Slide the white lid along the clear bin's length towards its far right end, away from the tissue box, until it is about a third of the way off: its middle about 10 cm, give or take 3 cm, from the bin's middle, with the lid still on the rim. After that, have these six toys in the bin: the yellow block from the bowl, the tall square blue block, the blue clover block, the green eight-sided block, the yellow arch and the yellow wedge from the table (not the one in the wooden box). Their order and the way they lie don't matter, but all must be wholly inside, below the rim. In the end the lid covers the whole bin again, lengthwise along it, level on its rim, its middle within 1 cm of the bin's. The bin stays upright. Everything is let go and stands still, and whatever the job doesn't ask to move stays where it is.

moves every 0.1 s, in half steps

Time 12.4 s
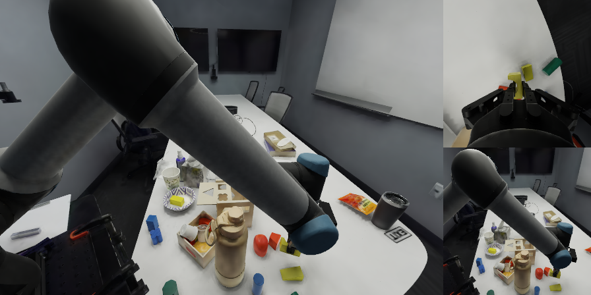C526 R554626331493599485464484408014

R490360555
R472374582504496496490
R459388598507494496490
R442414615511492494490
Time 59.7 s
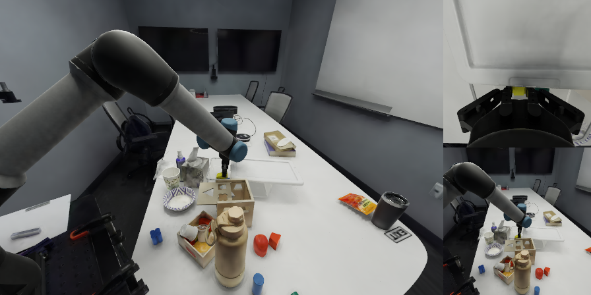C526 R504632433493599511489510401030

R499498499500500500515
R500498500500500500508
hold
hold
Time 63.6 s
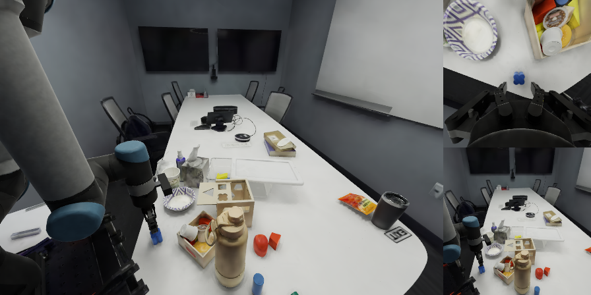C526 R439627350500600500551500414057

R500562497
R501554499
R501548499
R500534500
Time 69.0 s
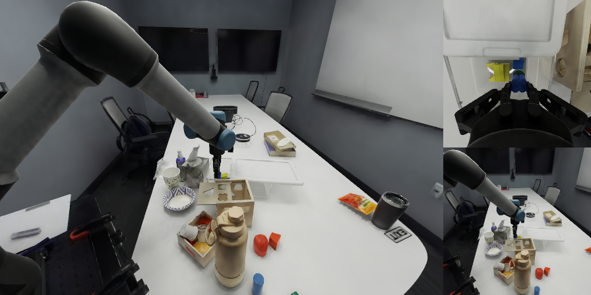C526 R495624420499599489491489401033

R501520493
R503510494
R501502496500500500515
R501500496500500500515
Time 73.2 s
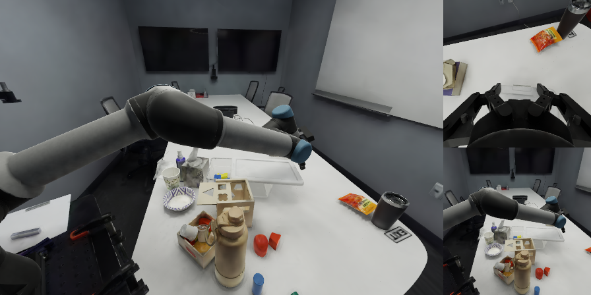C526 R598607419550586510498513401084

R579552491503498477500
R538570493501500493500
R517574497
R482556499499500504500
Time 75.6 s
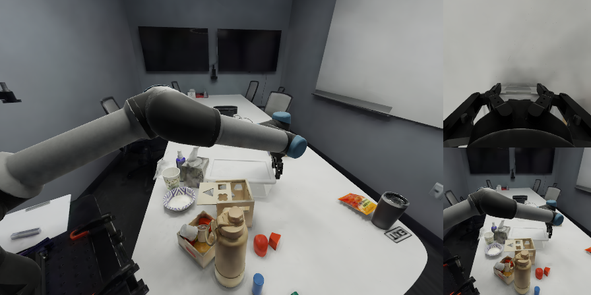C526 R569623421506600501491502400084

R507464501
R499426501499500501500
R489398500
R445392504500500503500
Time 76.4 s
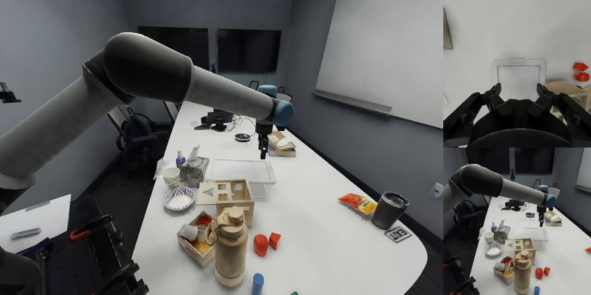C526 R545595423503600500490500400084

R369432513
R371434513501500504500
R371434513
R390442512500502503500
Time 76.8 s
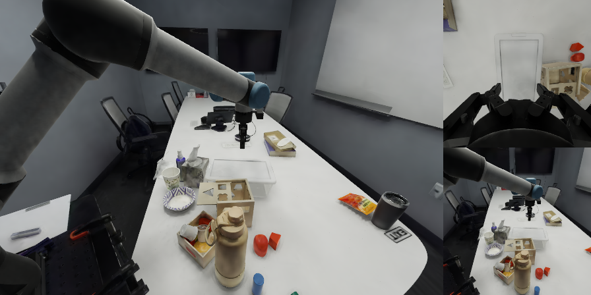C526 R522583426501600500491500400084

R402452510
R435468506
R455480503
R482492501
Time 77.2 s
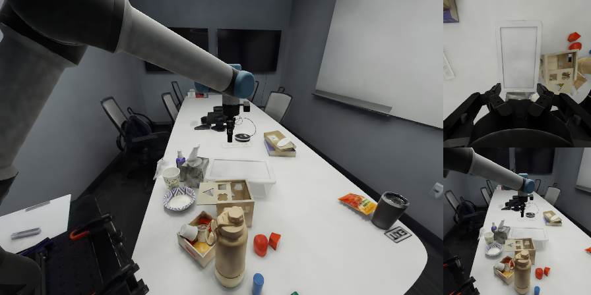C526 R510577427500600500490500400084

R492498500
hold
hold
hold
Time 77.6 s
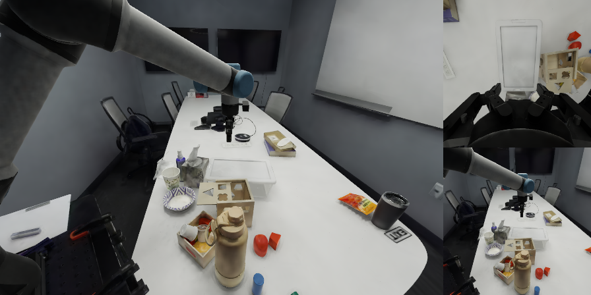C526 R510577427500600500490500400084

hold
hold
hold
hold
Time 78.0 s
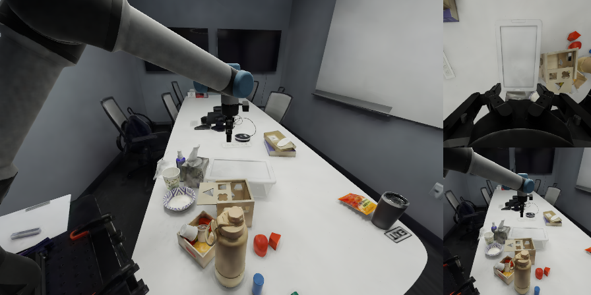C526 R510577427500600500490500400084

hold
hold
hold
hold
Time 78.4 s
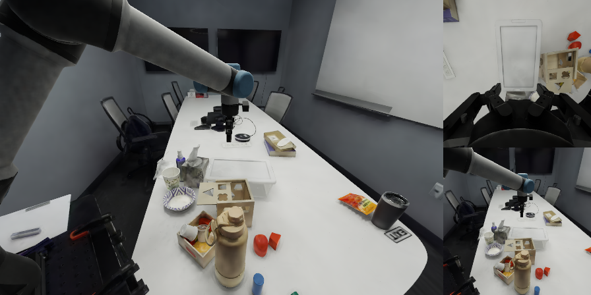C526 R510577427500600500490500400084

done
